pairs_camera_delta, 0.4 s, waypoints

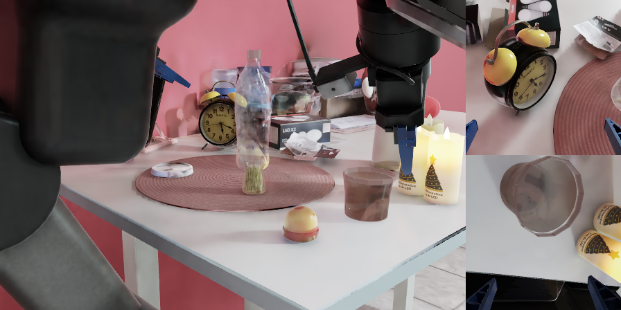R 240 -9 679, 25 75 61, 31 -66 69, 72. L -123 -159 1078, 75 46 47, 42 21 -88, 101. Camera 270, 0 -97 -24

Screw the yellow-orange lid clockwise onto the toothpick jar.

R: position x=-43 y=+16 z=+9 rotation rx=-17.4 ry=-36.6 rz=-18.8 grip=-1
